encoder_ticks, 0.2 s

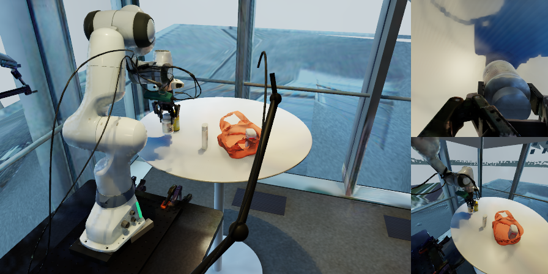R joints 8 22 1 -118 -1 138 12, 580 97 86, 0 0 -100, 2 100 0, 56. Camera -706 -585 782, 82 31 -48, 35 -94 -1
2144,2299,2063,702,2036,3618,2187,56

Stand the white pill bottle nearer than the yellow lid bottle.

2144,2309,2063,703,2034,3629,2189,17
